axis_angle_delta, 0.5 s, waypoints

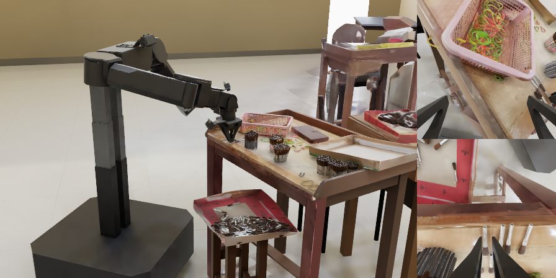R 441 40 20, 7 8 -99, -77 63 0, 12. L 368 224 65, 78 -3 -63, 27 -89 37, 99. Camera 998 -1725 695, -33 88 -34, 94 35 0

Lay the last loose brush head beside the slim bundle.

right position: -0.8 -2.7 3.0; rotation: 0.44 -0.65 0.63 1.0; gripper: 1.1
left gripper: 9.9
